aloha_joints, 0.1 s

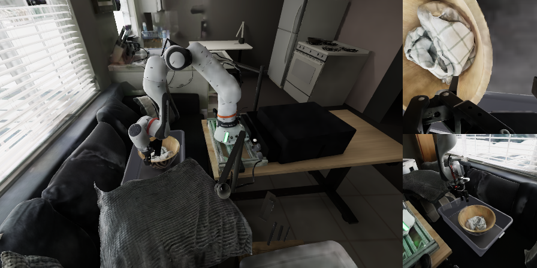R joints -3 44 11 -121 -57 144 65, 488 29 213, -6 -37 -93, 12 92 -37, 87. Camera 253 974 1078, -8 -80 -59, -99 10 0
[-0.060, 0.768, 0.194, -2.103, -0.997, 2.515, 1.139, 1.00]

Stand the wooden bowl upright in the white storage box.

[-0.122, 0.495, 0.266, -2.318, -0.910, 2.473, 1.066, 1.00]
